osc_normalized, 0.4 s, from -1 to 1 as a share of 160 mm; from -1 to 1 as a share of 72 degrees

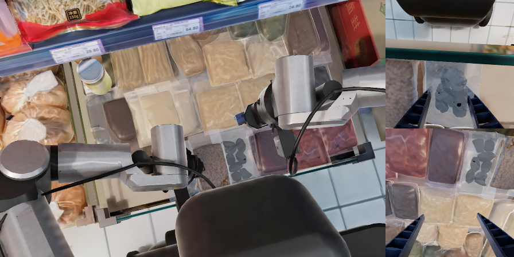R 306 -187 134, 9 2 -100, -14 99 0, 89. L 218 35 21, -8 -5 -100, -7 100 -4, 54. Camera 142 19 1099, 17 -4 -98, -24 -97 0

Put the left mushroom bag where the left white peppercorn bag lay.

[0.000, 0.000, 0.000, 0.000, 0.000, 0.000, -0.79, 0.000, -0.005, 0.009, -0.001, -0.001, 0.003, -0.14]
